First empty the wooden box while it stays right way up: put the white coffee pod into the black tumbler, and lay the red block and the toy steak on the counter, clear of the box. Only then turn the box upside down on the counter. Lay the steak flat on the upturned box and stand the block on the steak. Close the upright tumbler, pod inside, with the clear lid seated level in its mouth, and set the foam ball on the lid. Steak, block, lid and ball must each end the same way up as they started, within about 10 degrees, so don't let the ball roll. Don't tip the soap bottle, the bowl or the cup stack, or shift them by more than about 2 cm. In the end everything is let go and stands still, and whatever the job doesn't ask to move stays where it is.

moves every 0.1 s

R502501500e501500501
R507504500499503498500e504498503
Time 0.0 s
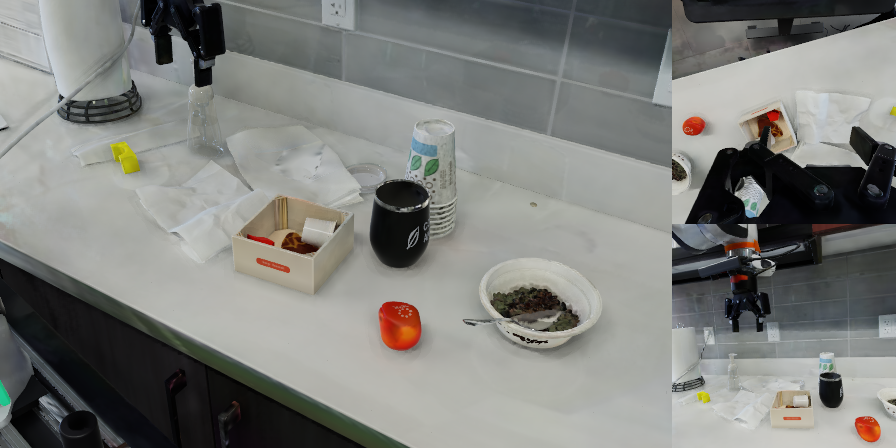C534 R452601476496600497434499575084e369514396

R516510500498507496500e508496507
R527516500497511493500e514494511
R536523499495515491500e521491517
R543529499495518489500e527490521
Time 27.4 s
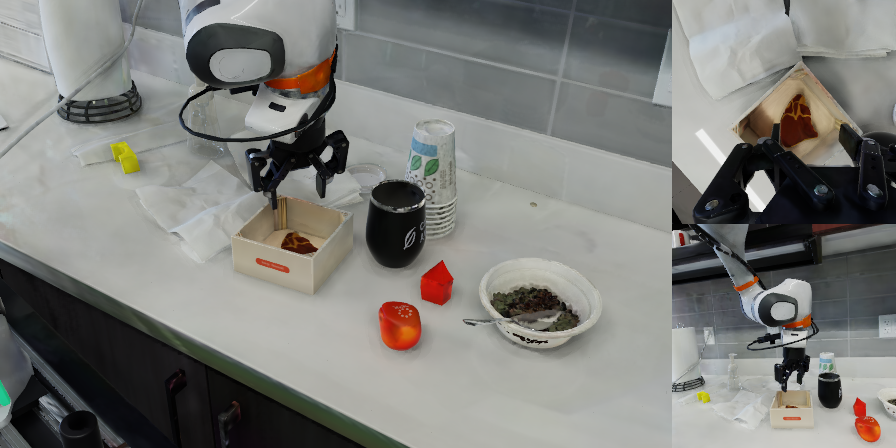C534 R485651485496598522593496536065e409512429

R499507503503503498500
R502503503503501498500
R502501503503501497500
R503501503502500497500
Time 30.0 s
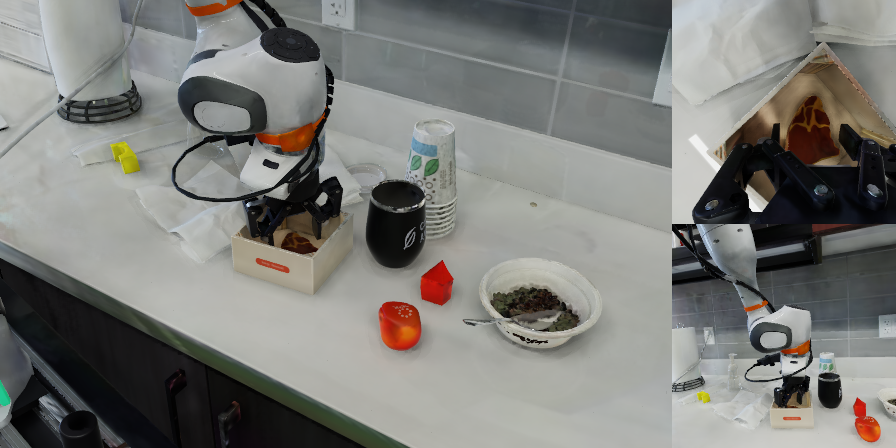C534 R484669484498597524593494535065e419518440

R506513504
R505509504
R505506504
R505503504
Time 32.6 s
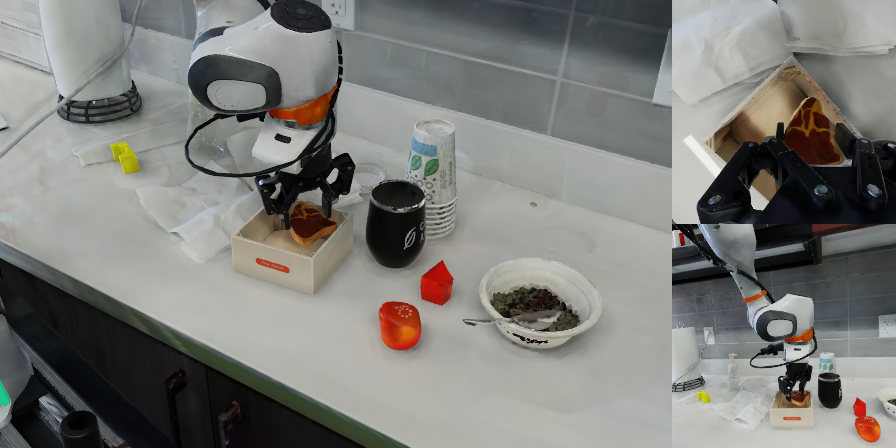C534 R489658487500597526593491535056e415515435

R479464497499499502490
R464471502499495502490
R451476507498491502490
R433481513498484502490
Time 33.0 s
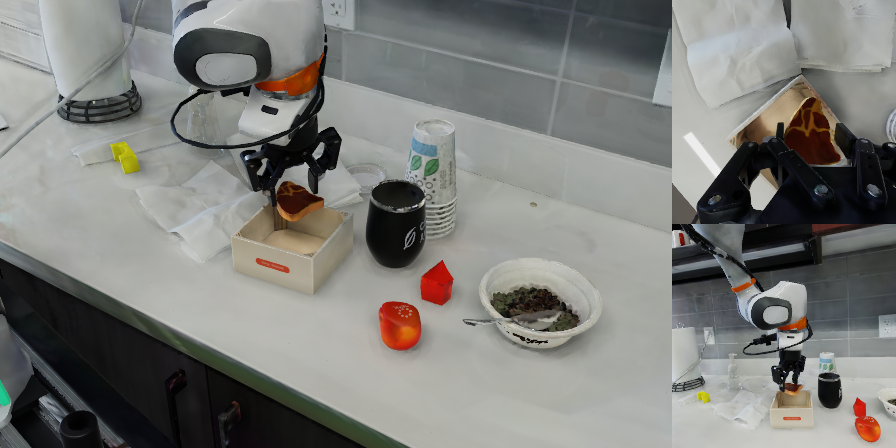C534 R482650489498597526591491541056e407512429

R420484518498479502490
R411488521499474502490
R408492520499470501490
R408496519499467501490
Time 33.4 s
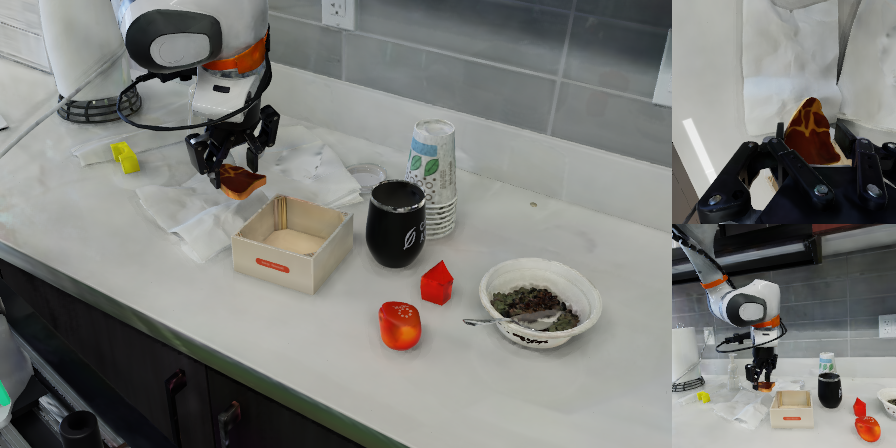C534 R458648498491597524577492563056e399510424

R410499518499465501490
R412503518499464501490
R413506518499463501490
R414511519499464501490
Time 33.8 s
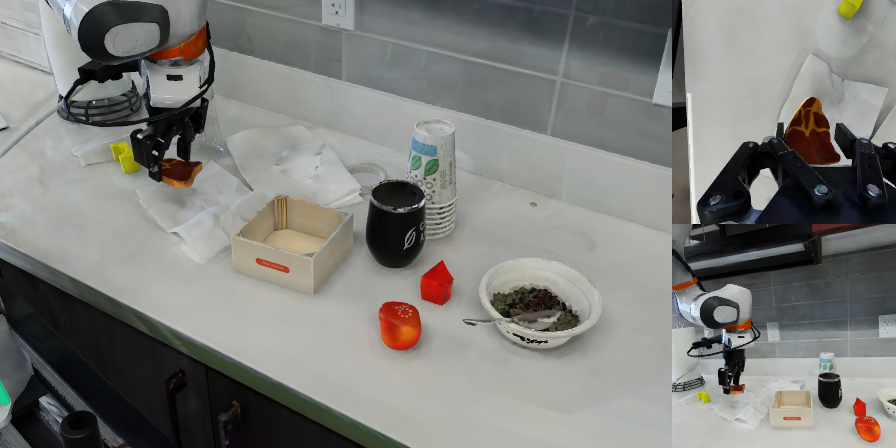C534 R433650506483597518549492587056e394509423

R415514520499465501490
R418521520499468501490
R421528520499469501490
R435537518499474501490
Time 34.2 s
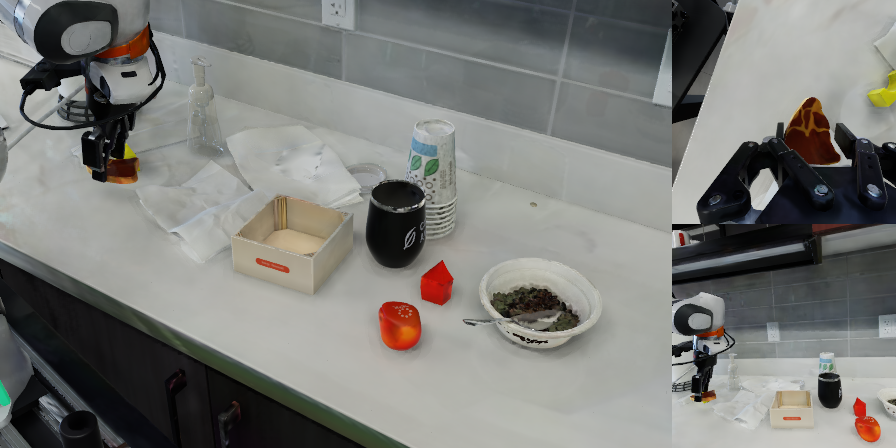C534 R410653511478597512521493598056e392509426

R447543518499479500490
R466545515499485500490
R479544512499489500490
R490537508499494501490
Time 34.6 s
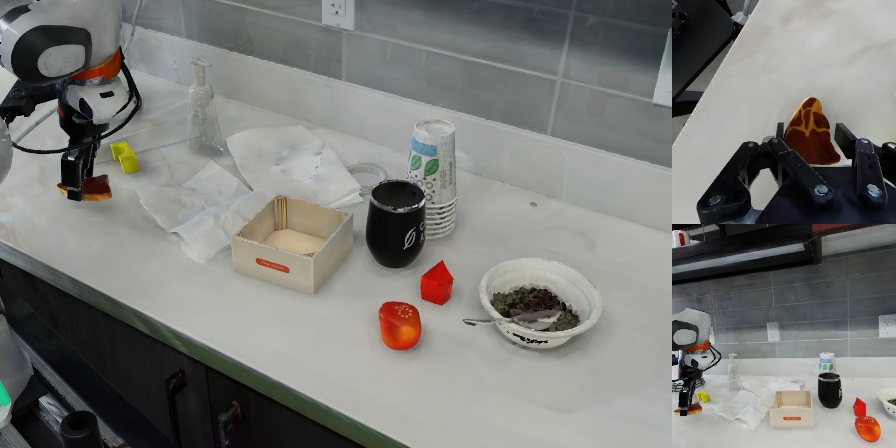C534 R396664515477597508502493600056e393512439

R497530506499497501490
R499522505
R499516505
R499510504
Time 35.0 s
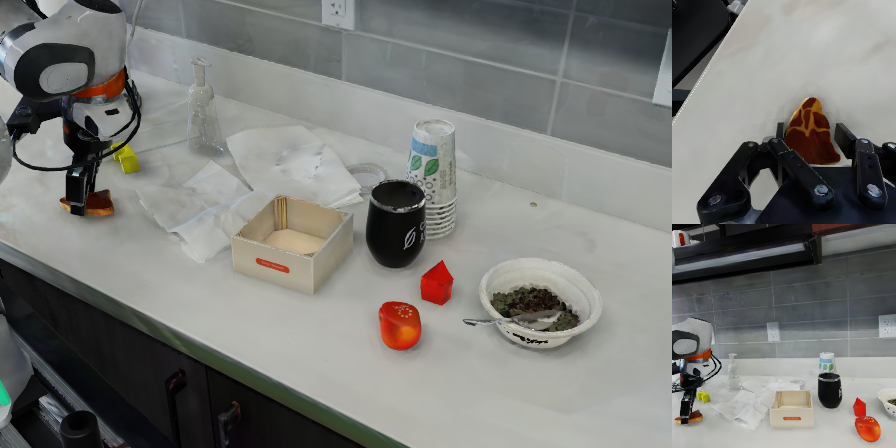C534 R396672516475597506500494600056e395516448

R499505503
R499503503
R499502502
R499502502
R499502502
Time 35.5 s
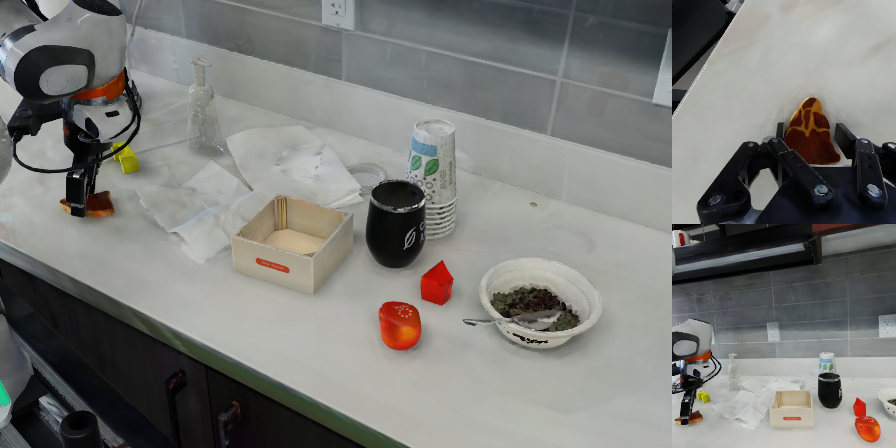C534 R396673516475597506500494600056e395516449

R500502501
hold
hold
hold
hold
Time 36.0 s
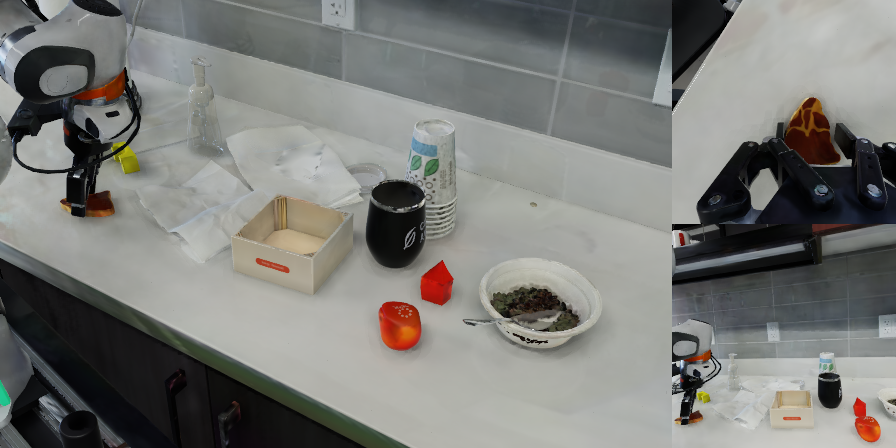C534 R396673517475597506500493600056e395516450

R500501500500500500514
R500500500500500500513
R500500499500500500513
R500500500500500500507
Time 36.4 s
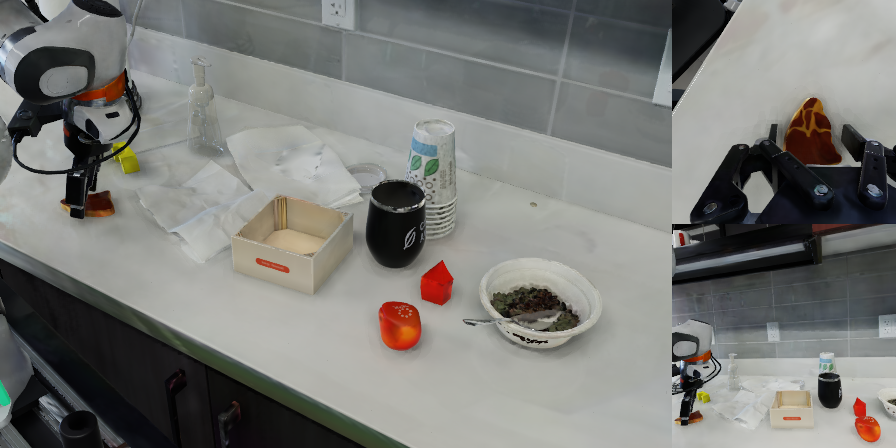C534 R396673516475597506500494600069e395516450

R500491500
R500483501
R507475499500501499500
R514468495
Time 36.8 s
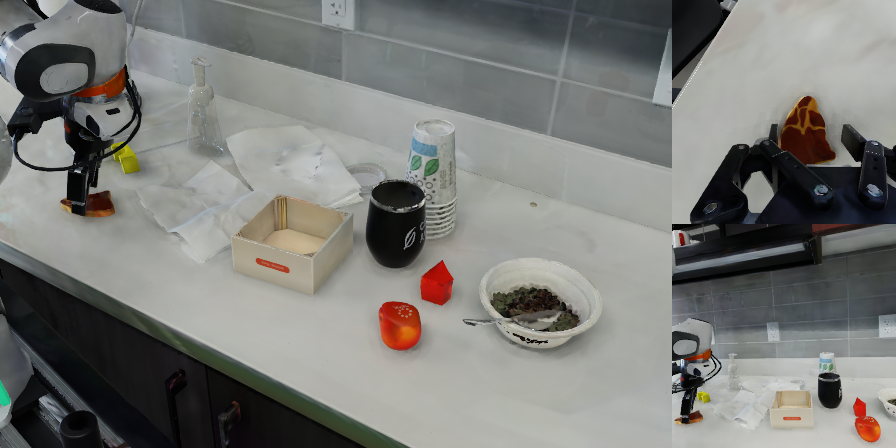C534 R396671518476597507499492600069e395516448

R531463488498504498500
R546461481497506498500
R562461475496508497500
R571463470495510496500
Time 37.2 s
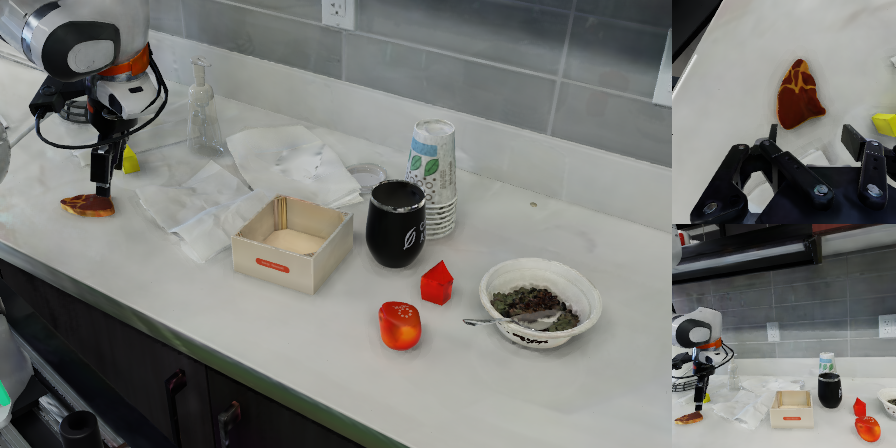C534 R411663517480598508504493600069e396513440

R575466468495512495500
R575469469494513495500
R574472470494513495500
R575473473494514495500
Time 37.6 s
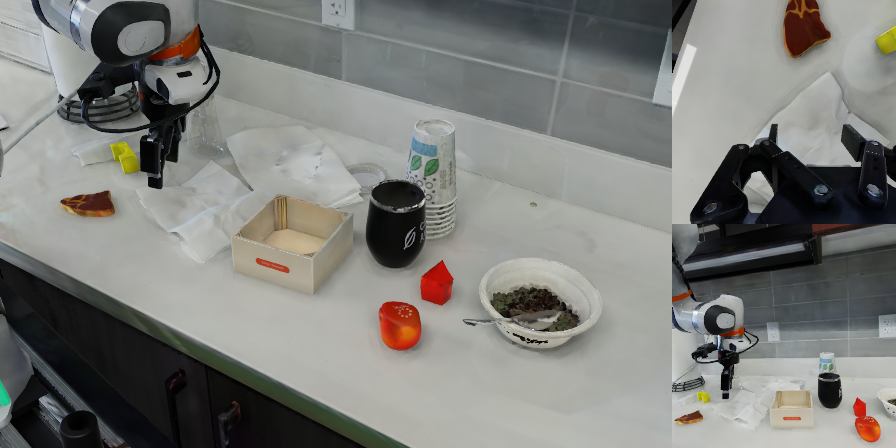C534 R435655510486599508516494599069e399511433

R576476474494514495500
R577478474493514494500
R578481474493514495500
R579484475493514495500
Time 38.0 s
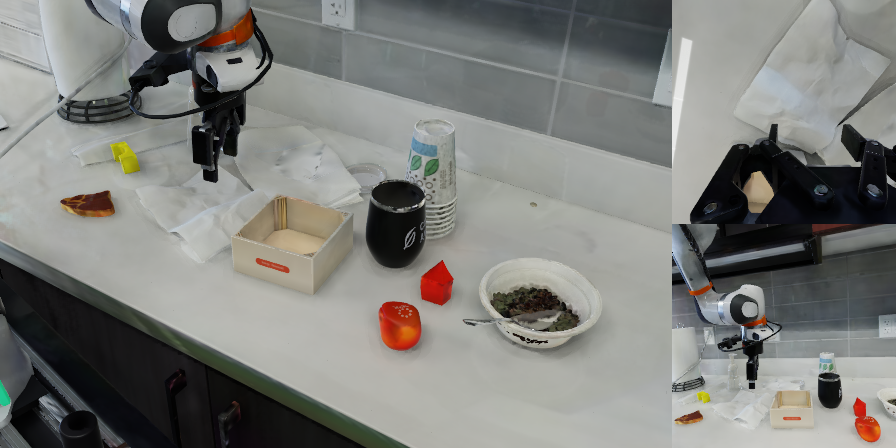C534 R459649505494600507529495596069e402511431

R579489476493513496500
R579494476492512496500
R571501479493510497500
R563506481493508498500
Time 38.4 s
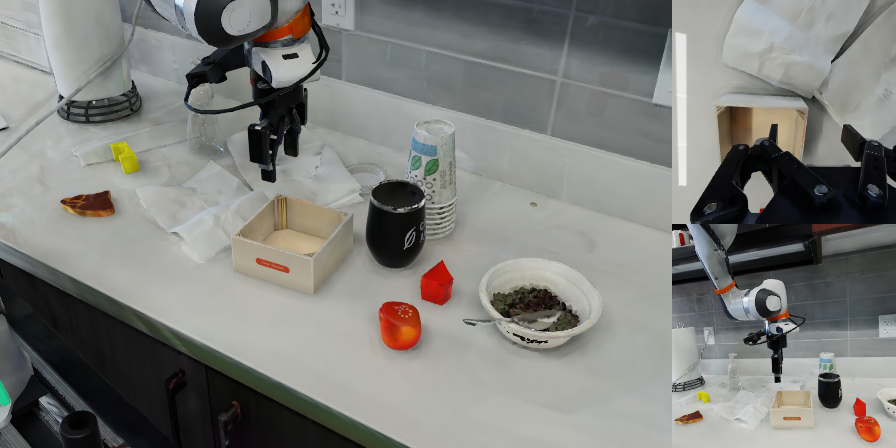C534 R481647500499600505540495592069e408513434

R545510485493506499500
R532512488494503500500
R518508491495501500500
R510503492496500500500
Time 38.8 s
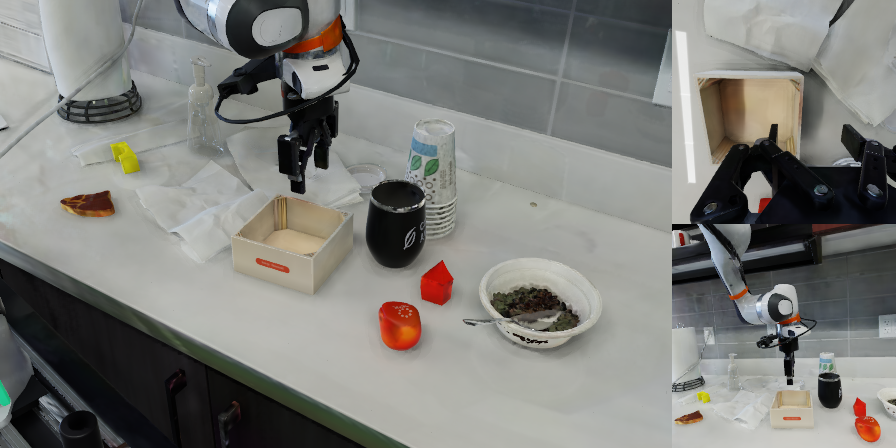C534 R490651498500600503543497590069e414516439

R506499492496500500500
R504496492497500500500
R503496491497500500500
R503496491497500500500
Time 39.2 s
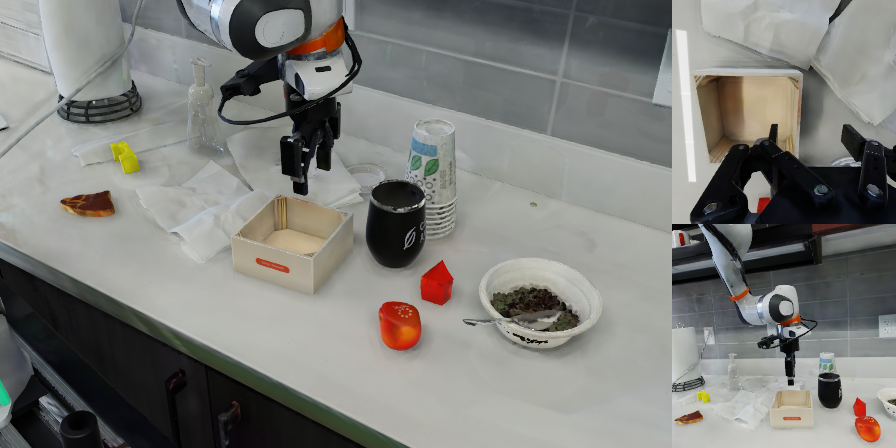C534 R491651498501600502543498590069e414516439

R502496492497500500500
R500496494
R499497497
R498497499
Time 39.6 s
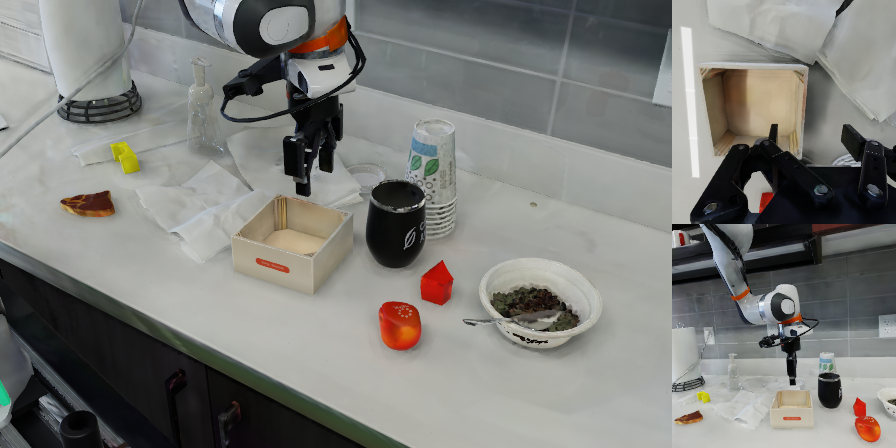C534 R492651496501600500542500591069e414516439

R498498499
R498498500
R498498500
R498499500
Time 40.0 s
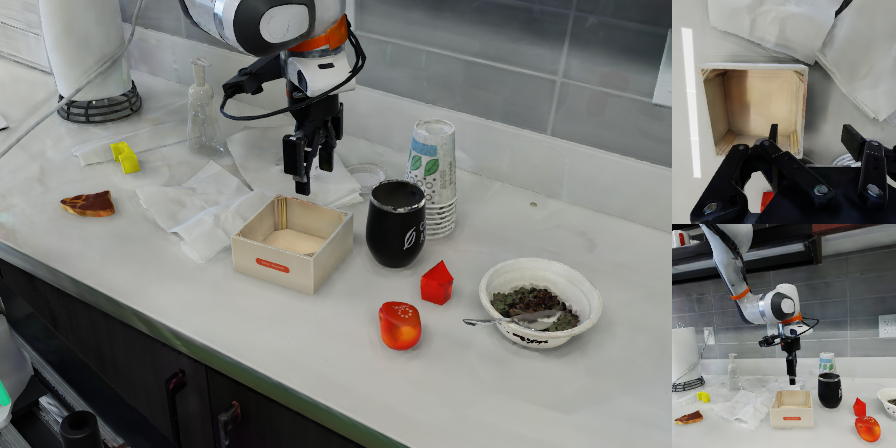C534 R492650496501600500543500590069e414516439

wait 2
R498501500
R498501499
R498501499
hold
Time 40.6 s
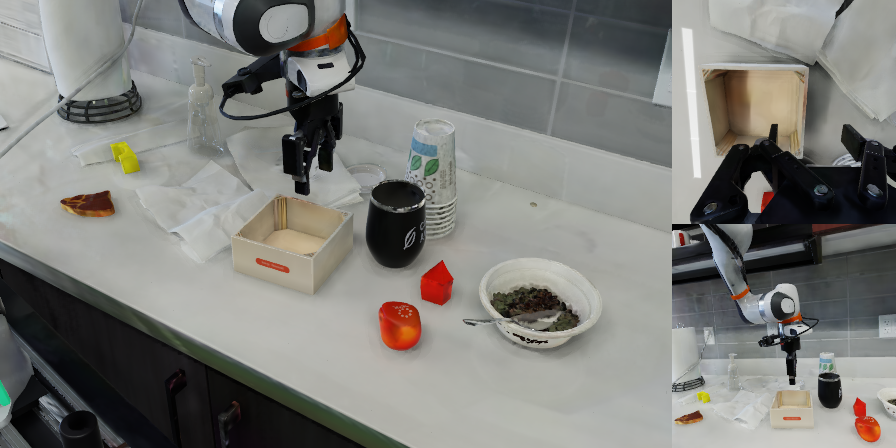C534 R492650496500600500543500590069e414516439

hold
hold
hold
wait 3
R501508501500500500461
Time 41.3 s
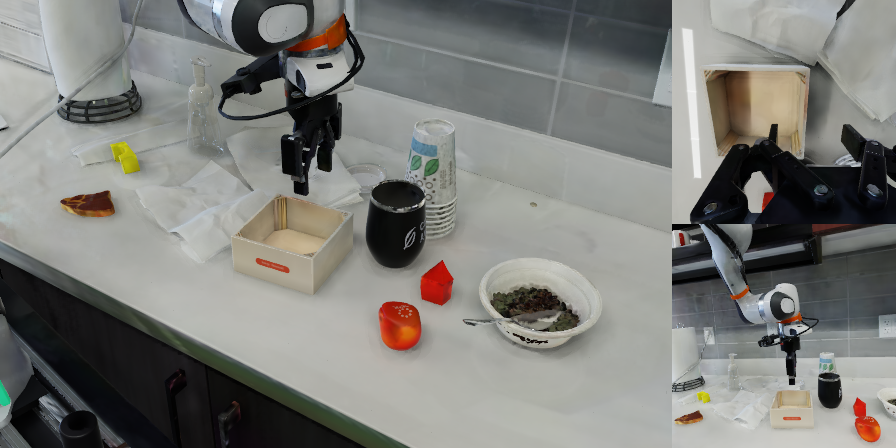C534 R491650496500600500543500590068e414516439

R501516501500500500461
R501525501500500500464
R503533503500500499473
R504533504501500499482
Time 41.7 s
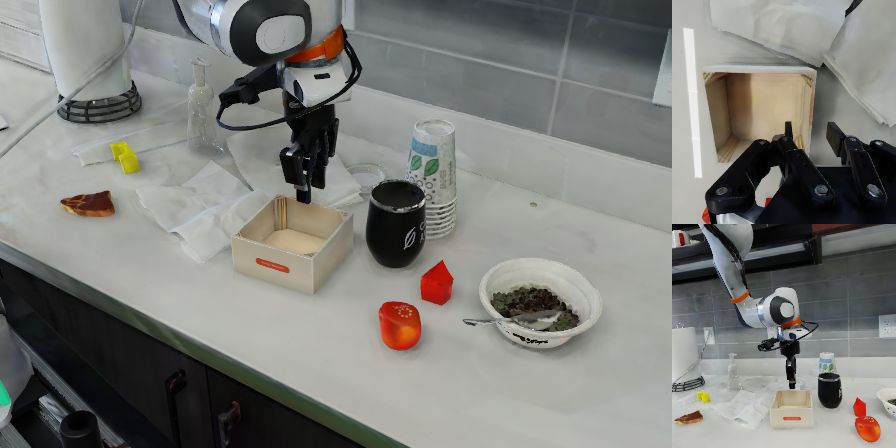C534 R490655495500600499543501590035e415517440

R504530505501501500490
R504525505
R505520505
R505514506
